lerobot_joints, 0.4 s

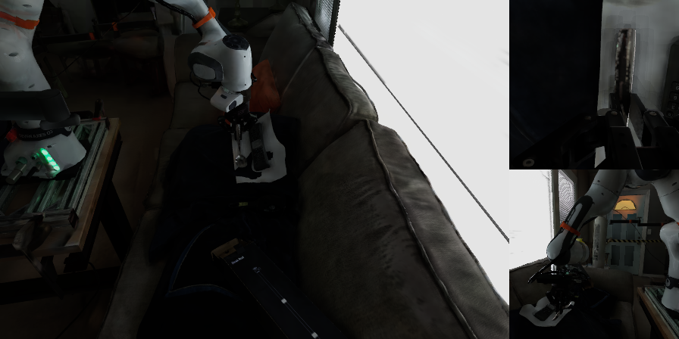R joints 21 33 -15 -123 40 150 65, 551 65 402, 0 18 -98, 100 -3 -1, 15. Camera 467 -829 1016, 12 75 -65, 99 -16 0
{"j1.pos": 21.5, "j2.pos": 32.8, "j3.pos": -15.2, "j4.pos": -123.1, "j5.pos": 39.9, "j6.pos": 150.4, "j7.pos": 64.5, "grip.pos": 17}

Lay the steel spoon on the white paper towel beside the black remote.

{"j1.pos": 20.3, "j2.pos": 35.1, "j3.pos": -14.2, "j4.pos": -121.0, "j5.pos": 40.9, "j6.pos": 150.6, "j7.pos": 63.0, "grip.pos": 0}
